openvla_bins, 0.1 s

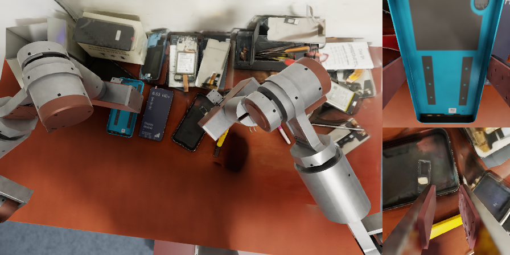R 77 -56 615, -9 -11 99, 72 -70 -1, 21. L -189 -60 606, 7 12 99, 98 19 -10, 76. Camera 661, -8 -12 -99

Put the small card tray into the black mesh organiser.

126 132 128 125 127 121 59 128 128 128 128 128 128 215
